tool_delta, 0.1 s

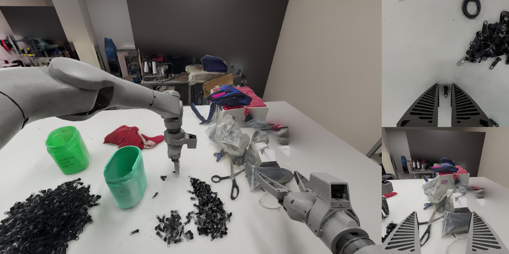R 281 415 336, -2 36 93, 100 1 1, 119. L -71 605 528, 0 100 0, 6 0 -100, 30. Base. Camera 628, 0 55 83, 100 1 0

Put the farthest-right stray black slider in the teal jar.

R500500500500500500499 L500498503501500500476 B500500500
